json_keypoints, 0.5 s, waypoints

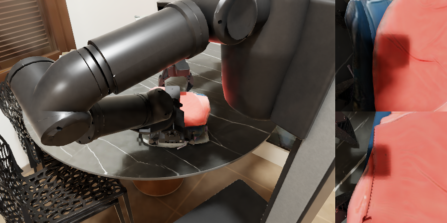R 423 -11 42, 6 -2 -100, 43 90 1, 92. L 189 176 26, 40 -30 -87, -60 -80 0, 92. Camera -321 549 655, 65 -46 -60, -57 -82 0
{"right": {"points": [416.2, -8.5, 162.1, 399.2, -61.4, 41.8, 447.1, 40.3, 42.8]}, "left": {"points": [141.5, 211.3, 130.5, 155.7, 130.6, 26.4, 222.6, 220.9, 26.2]}}

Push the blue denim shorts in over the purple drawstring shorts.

{"right": {"points": [412.3, 2.8, 164.4, 400.9, -53.2, 44.8, 445.0, 50.2, 45.1]}, "left": {"points": [153.7, 209.1, 134.2, 161.1, 132.7, 26.1, 229.8, 221.6, 26.4]}}
